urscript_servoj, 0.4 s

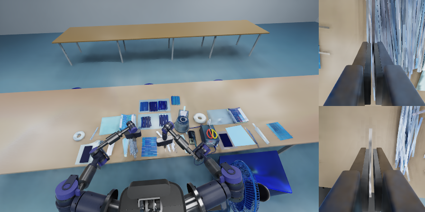R joints 146 -84 -121 -70 34 117 36, 469 -116 59, -1 -1 -100, 18 -98 1, 3. L joints 29 77 -33 -66 -55 97 115, 571 191 55, 0 -1 -100, -12 99 -1, 2. Camera -109 -42 1320, 67 -3 -74, -7 -100 -2
servoj([2.5484, -1.4679, -2.1055, -1.2291, 0.5873, 2.0347, 0.6226]) # right
rq_move(246) # right
servoj([0.5132, 1.3506, -0.5712, -1.1535, -0.9519, 1.6915, 2.0091]) # left
rq_move(248) # left

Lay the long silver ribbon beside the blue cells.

servoj([2.5620, -1.6270, -2.0447, -1.0545, 0.4248, 1.9516, 0.7995]) # right
rq_move(255) # right
servoj([0.4775, 1.4516, -0.5085, -1.0264, -0.9614, 1.6295, 2.1428]) # left
rq_move(255) # left
